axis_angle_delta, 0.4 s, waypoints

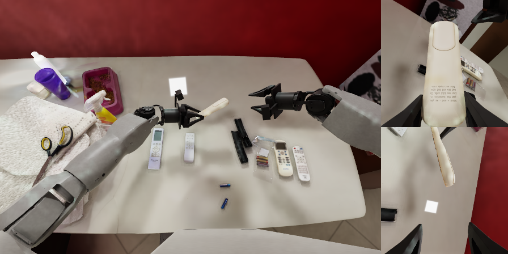R 545 -173 227, 40 69 -60, 63 27 73, 49. L 536 20 139, 11 -98 -15, -84 -17 52, 44. Base. Head 0 65. Camera 161 58 810, 43 0 -90, 0 -100 0

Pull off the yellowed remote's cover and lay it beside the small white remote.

right position: 2.7 4.2 -4.9; rotation: -0.20 0.91 -0.37 24.3; gripper: 3.7
left position: 3.4 1.3 -3.4; rotation: 0.66 -0.66 -0.35 23.1; gripper: 0.0
base: 0.0 0.0 0.0
